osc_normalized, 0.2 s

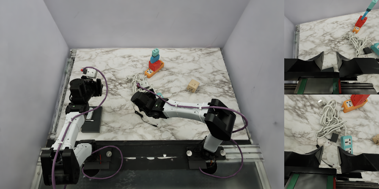R 271 11 106, 76 13 -63, 29 -94 15, 54. L 339 276 183, 91 -22 -34, -24 -97 0, 45. Camera -168 41 960, 49 -1 -87, -1 -100 0

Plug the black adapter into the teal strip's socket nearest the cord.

[0.021, -0.022, -0.058, 0.047, -0.117, -0.056, -0.20, 0.000, 0.000, 0.000, 0.000, 0.000, 0.000, -0.01]
